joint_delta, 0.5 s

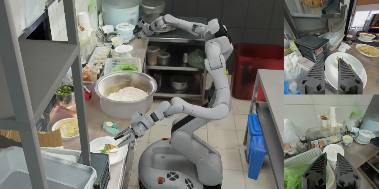R joints -71 -69 17 -103 102 -48 -50, 470 -593 276, 71 -35 -61, -45 -89 0, 44. L joints 91 27 -35 -121 -48 51 19, 385 595 165, 79 37 -49, 43 -90 1, 58. Base. Camera 64 2137 1491, 10 -84 -54, -99 -12 0

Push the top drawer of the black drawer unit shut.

done
